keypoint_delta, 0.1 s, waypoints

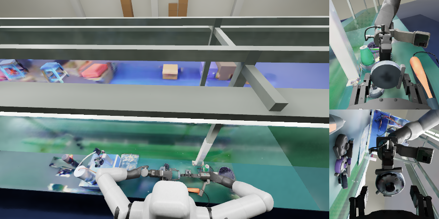R 126 1079 304, -100 1 6, -2 -96 -26, 69. L 87 1080 305, 100 1 -6, -6 26 -96, 53. Camera 1203, -1 72 69, 100 1 0

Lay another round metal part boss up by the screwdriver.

R500500500500505501499496499 L515501496503490540498511461
